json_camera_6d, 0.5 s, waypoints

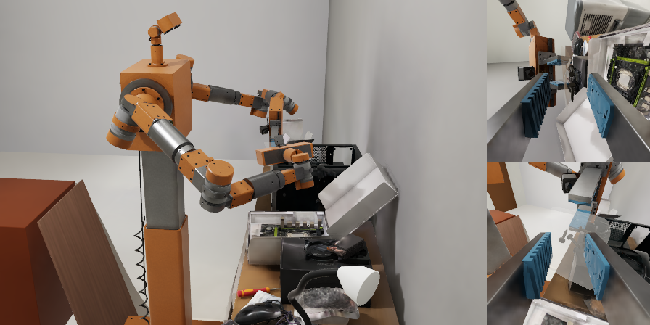R 103 -36 1762, -18 -8 98, 97 -16 17, 29. L 103 -69 1822, -10 61 -78, 3 79 61, 34. Camera 862, 0 -94 -34
{"right": {"position": [0.103, -0.036, 1.762], "rotation": [-0.148, -0.983, -0.108, 0.972, -0.165, 0.169], "gripper": 0.029}, "left": {"position": [0.103, -0.069, 1.822], "rotation": [-0.994, -0.036, 0.102, 0.034, 0.788, 0.614], "gripper": 0.034}}

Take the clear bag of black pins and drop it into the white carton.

{"right": {"position": [0.102, -0.036, 1.762], "rotation": [-0.148, -0.983, -0.108, 0.972, -0.165, 0.169], "gripper": 0.026}, "left": {"position": [0.101, -0.055, 1.808], "rotation": [-0.995, -0.035, 0.097, 0.032, 0.786, 0.617], "gripper": 0.033}}
